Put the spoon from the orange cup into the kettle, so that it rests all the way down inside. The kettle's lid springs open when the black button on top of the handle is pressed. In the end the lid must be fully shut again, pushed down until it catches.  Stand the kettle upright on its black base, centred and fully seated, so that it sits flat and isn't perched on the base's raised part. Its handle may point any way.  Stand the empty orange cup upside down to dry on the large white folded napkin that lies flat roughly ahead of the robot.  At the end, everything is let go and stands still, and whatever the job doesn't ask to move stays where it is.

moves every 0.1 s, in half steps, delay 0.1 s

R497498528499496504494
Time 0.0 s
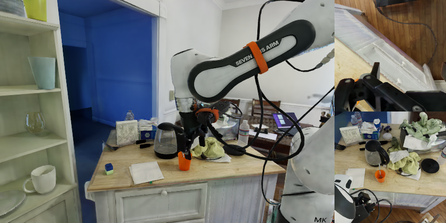C513 R526572388519598510435521427088e616473328

R494494556499492506494
R492492584500490510485
R490490604500488510490
R489488610500486510491
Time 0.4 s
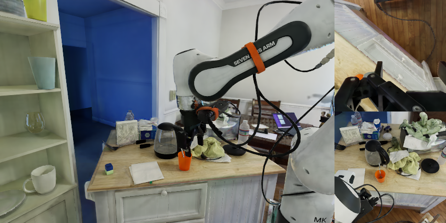C513 R525572394516598511436518426076e615472329

R489490585499488506500
R485488585499488506490
R482488590501486508490
R482486603500484510490
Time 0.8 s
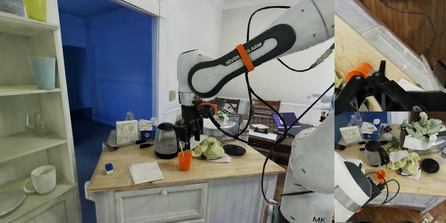C513 R525571406510599511439515423067e612471333

R487488585501488506500
R489488587501488506489
R486488593501486506489
R484488603503484509492
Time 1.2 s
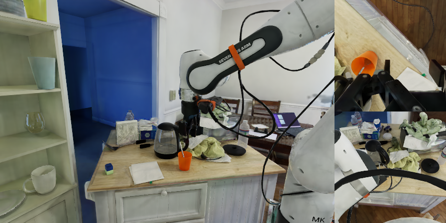C513 R523570418505599511442512419055e609469337

R489490587501488506500
R488490591501488506490
R486490595501486506490
R484488605500486510490
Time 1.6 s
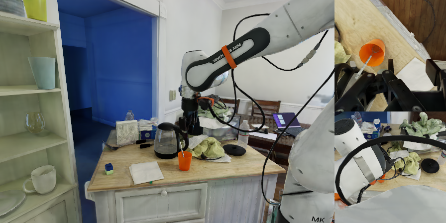C513 R522568431500599512447510416041e605468343

R485490585501488508500
R485490587499488508490
R481490588498488510490
R479488600498486512492
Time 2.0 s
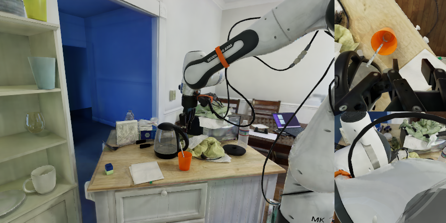C513 R522567443495599512451508413030e601468348

R482490584498488510500
R483492588498488510490
R480492592500488510490
R478490604500486512492
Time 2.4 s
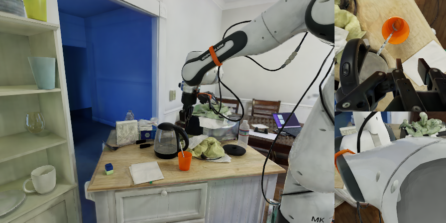C513 R520566454490599511455505411020e596468354

R483492586501488508500
R482492590501488508490
R482492594500488510490
R479490600500486512492
